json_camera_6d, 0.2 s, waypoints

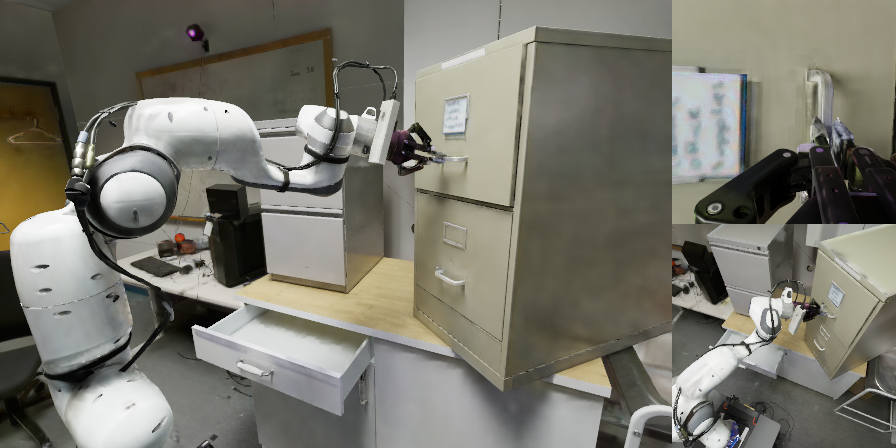R 264 -159 795, 97 22 12, -24 96 14, 12. Camera 586, -5 -97 -24
{"arm": {"position": [0.264, -0.159, 0.795], "rotation": [0.087, 0.164, -0.983, -0.240, 0.961, 0.139], "gripper": 0.012}}

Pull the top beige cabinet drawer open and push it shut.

{"arm": {"position": [0.284, -0.162, 0.801], "rotation": [0.098, 0.160, -0.982, -0.228, 0.964, 0.134], "gripper": 0.000}}
